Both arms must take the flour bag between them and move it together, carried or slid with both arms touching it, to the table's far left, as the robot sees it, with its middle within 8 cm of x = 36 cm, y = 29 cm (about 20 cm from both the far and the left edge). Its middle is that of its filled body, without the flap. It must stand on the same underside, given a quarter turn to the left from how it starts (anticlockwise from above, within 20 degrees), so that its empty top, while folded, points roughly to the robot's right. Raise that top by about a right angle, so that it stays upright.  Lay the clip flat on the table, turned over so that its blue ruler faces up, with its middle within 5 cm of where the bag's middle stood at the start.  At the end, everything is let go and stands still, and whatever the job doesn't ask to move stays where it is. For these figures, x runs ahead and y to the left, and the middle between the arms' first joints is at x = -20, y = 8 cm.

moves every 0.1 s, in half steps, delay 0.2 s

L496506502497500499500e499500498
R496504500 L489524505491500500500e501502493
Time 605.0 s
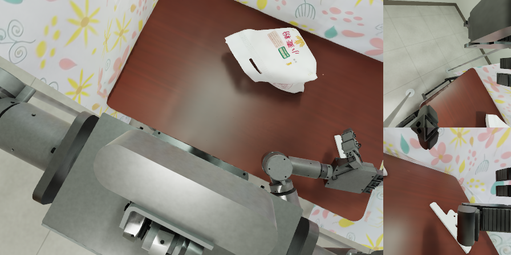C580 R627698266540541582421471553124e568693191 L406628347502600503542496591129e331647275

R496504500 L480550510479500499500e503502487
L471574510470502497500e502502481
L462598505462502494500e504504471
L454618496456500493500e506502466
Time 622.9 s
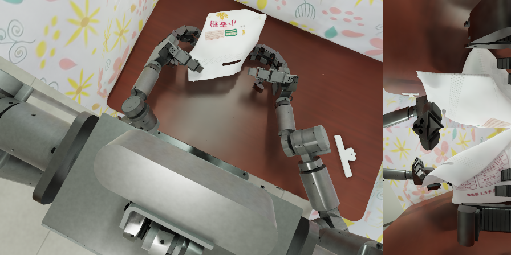C580 R547706333407489534487421440124e590691209 L500707341587537467501565576125e411685249

R476496519 L483500506502498504500
R477498520 L485500505502500504500
R483498515 L490500503
R480498514500496500500 L489500505502500504500
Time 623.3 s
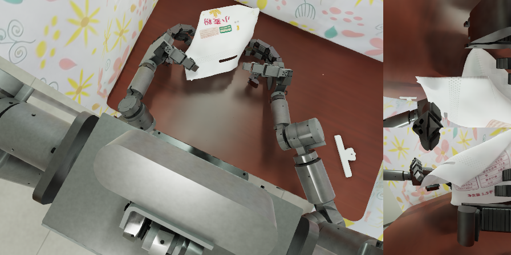C580 R543705338407488533489421440124e587690213 L495708342586541469498564577125e409685249

R478498518 L486500507
R477498520 L485500505502498504500
R476498519501496502500 L487500504
R478498518 L487500504502500504500
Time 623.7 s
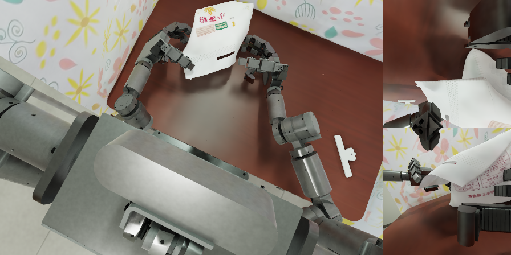C580 R539705341406488533490421440124e585689218 L492708344585543470495563578125e408686249

R481498516 L487502504502500504500
R480498514502496499500 L489500505501500502500
R487498509 L495500503
R488498508 L498500501501500502500
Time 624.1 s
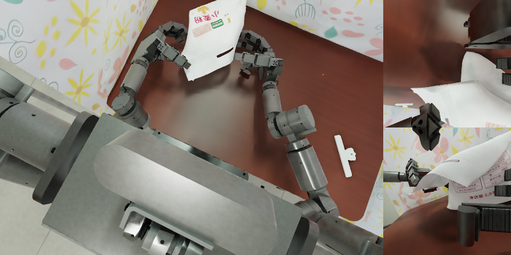C580 R536705345406487531491421440124e582687221 L488708345584546472493562578124e406686249

R487500511 L496500502
R487500511500496500500 L495500503501498502500
R487498509 L496500502
R487498509 L496498502503500501500
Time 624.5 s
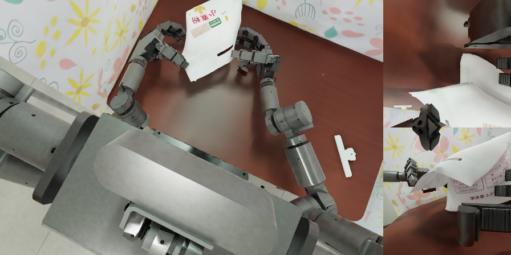C580 R534705347405487530492421439124e581686224 L487708346584548473491561579124e406686249

R488498508 L496500500
R490498507 L498500501501500502500
R490500507500496500500 L500500500
R491500504 L498498501
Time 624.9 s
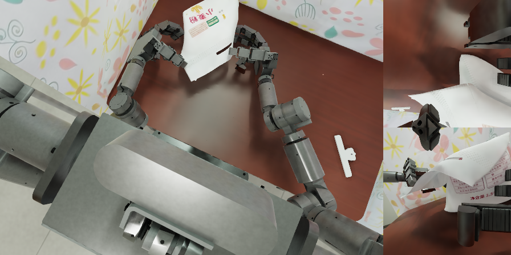C580 R532705349405487529492421440124e580684226 L486708347583549474490560579124e405686249

R491498504 L498500501500500500500
R491498504
R493498504 L500500500
R493500504 L500500500500500500500
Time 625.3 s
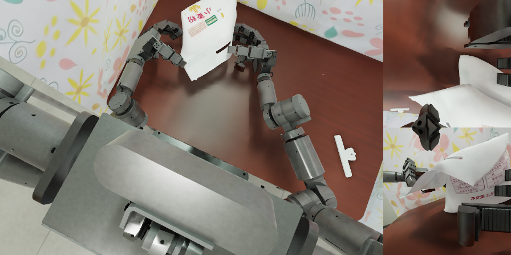C580 R532705351405487528493421440124e580683228 L485708347583550474489560579124e405686249

R492498502
R492498502 L502500499501500502500
R493500504500496500500 L500500500
R493498504 L499498498
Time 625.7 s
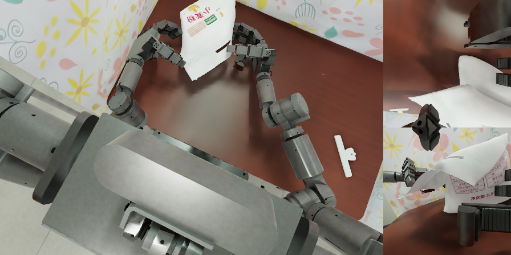C580 R531705351405487528493421440124e579683229 L484709347583550475488560579124e405686249

R493498504 L501500497
R492498502 L502500499
R494498501 L500498500
R495500503 L500500500500500500500
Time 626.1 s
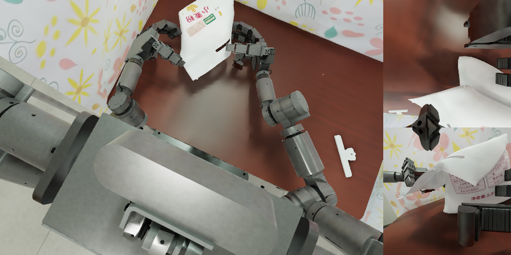C580 R530705352405487527494420440124e579682230 L483709347582551475487559579123e405686249

R493500504
R494498501
R496498500
R496498500
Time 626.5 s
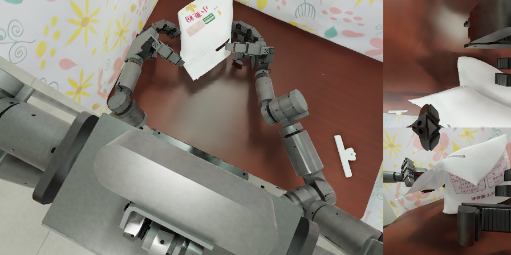C580 R530705353405487527494420440124e579682231 L483709348582551475487559579123e405686249

R496498500
R496500500
R496500500
R496498497
R496498497
R496498500
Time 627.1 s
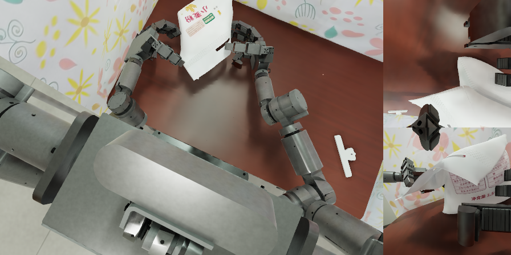C580 R529705353405487527494420440124e579681231 L483709348582551475487559579123e405686249

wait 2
R508500503503498501500 L501498488503498505500
R520500508 L499498476504496509500
R523500511500496500500 L498498474507496510500
R521502507 L497498477506496508500
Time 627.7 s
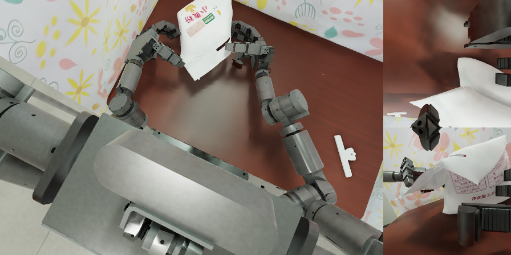C580 R531706353404486526495421439124e580681232 L483709345581554477484558580124e405685247

R521500507 L495498476506498508500
R522500509502498499500 L492498475506500508500
R524502508 L489498474506498508500
R524500508 L489498474506498508500
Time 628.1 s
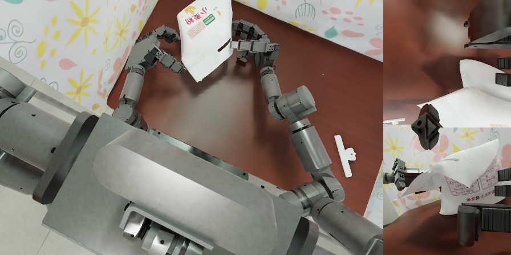C580 R534705355404486523497421438123e584679234 L483708340578560481480553583123e404683243

R522500509500498500500 L489498474506500508500
R516500505 L491498482505500506500
R507500492500498500500 L488502484504500505500
R501502479502496499500 L482502482504502505500
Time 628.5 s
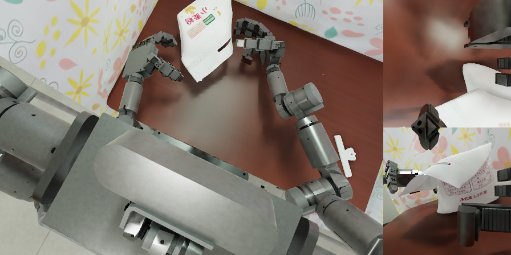C580 R539705357403486522497421438123e588678235 L480707335575565485476547585123e401681239

R500504473 L478502482504504505500
R500502473500498500500 L480502481504502505500
R499500480 L484504486
R497502481501498502500 L493502495
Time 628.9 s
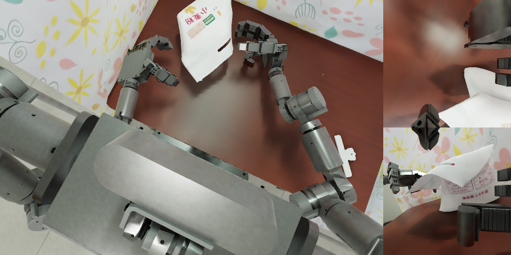C580 R539705352403486520499422437123e591680232 L476708331572568486476544587123e396679238

R495500476
R496500473500498500500
R493502472500496500500
R494500474
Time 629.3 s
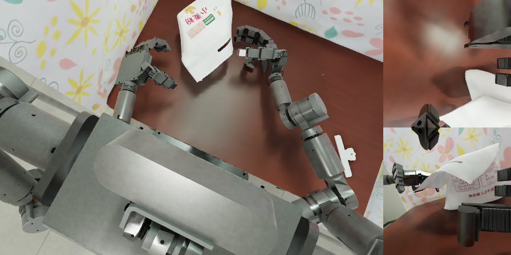C580 R538705347403485518500422437123e593682228 L475708330572568486476543587123e394679237

R492500475
R489498477502498499500
R486496476
R486496476500498500500
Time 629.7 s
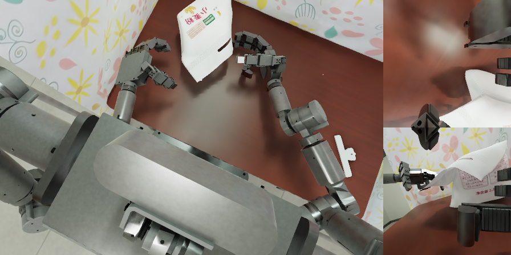C580 R536705342403485516501423437123e595685223 L475708330572568486476543587123e394679237

R486498476
R488492479500498500500
R486486480502498499500
R487486482
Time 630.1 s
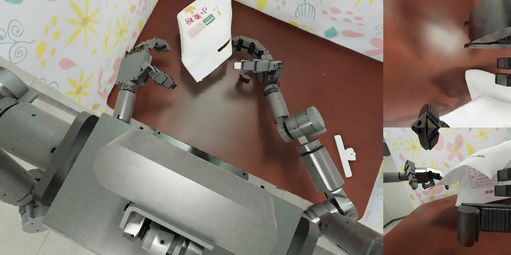C580 R533704337402485515502423437123e595687220 L475708330572568486476543587123e394679237

R487486482503498501500
R489486481
R489482483503498501500
R490478489
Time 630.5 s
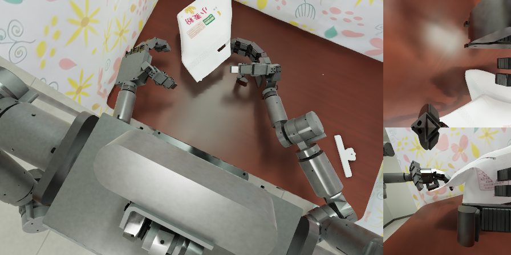C580 R530700333402485514503424435123e594688217 L475708330572568486476543587123e394679237

R491476491504500500500
R492474488
R492476488503500501500
R491478491e487506486
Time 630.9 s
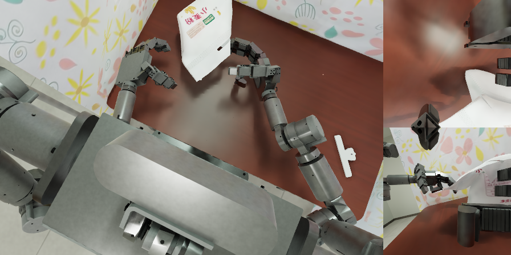C580 R529696330402484513503425433123e594689215 L475708330572568486476543587123e394679237

R496478493504500500500e488506488
R499472494505500502500
R499474494505500502500
R502474495505500502500
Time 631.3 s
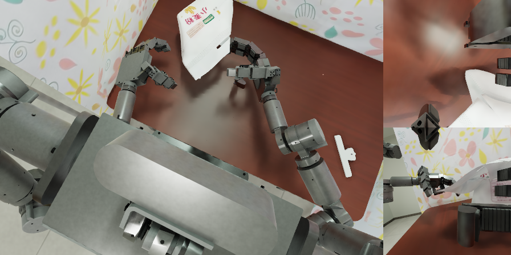C580 R527690329402484512503428431123e593690213 L475708330572568486476543587123e394679237

R499474494504500500500
R500476496504500500500
R497476499504500500500
R494474501504500500500
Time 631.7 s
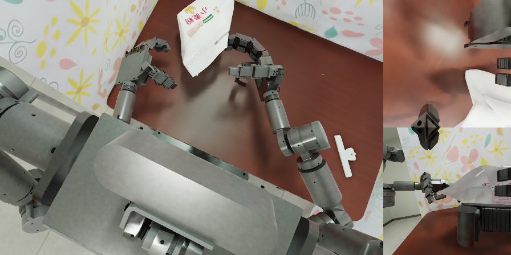C580 R528685328402482512504430429123e592690213 L475708330572568486476543587123e394679237

R492472502505500502500e481504498
R493472504e479504499
R492472502505500502500
R494476501
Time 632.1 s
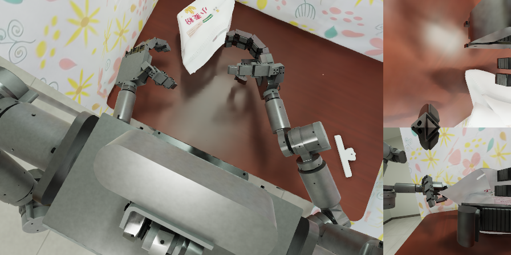C580 R526680327402482511504432426123e591690213 L475708330572568486476543587123e394679237

R491480504504500500500
R487478509
R487478509504500500500
R487476511505500502500
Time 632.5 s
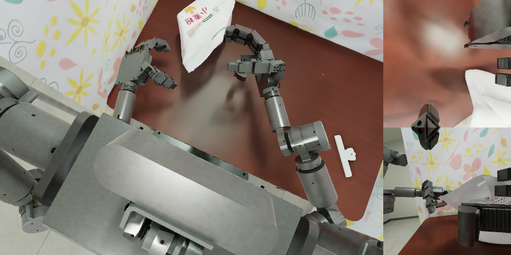C580 R524675328402481511504435424123e588690214 L475708330572568486476543587123e394679237

R487478509505500502500
R485480510
R484484512504500500500
R482482513507500501500e468498507
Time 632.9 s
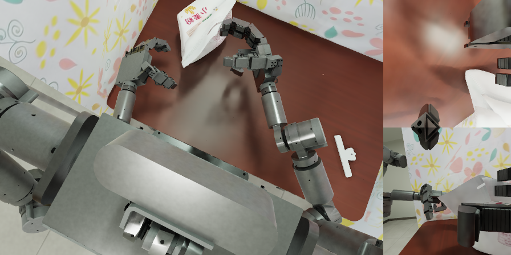C580 R521671330403480510505437422123e584689216 L475708330572568486476543587123e394679237

R487486509e472498502
R486486512
R481488516504500500500
R485494510
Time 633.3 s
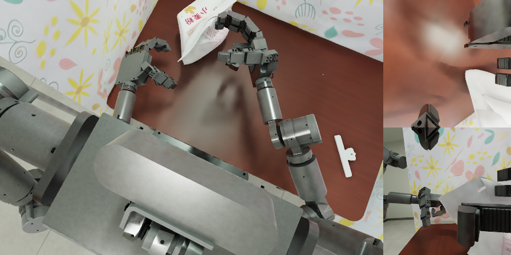C580 R518668333403479509505440420123e580689218 L475708330572568486476543587123e394679237

R485492510
R484490512503500501500
R491494509
R500496500
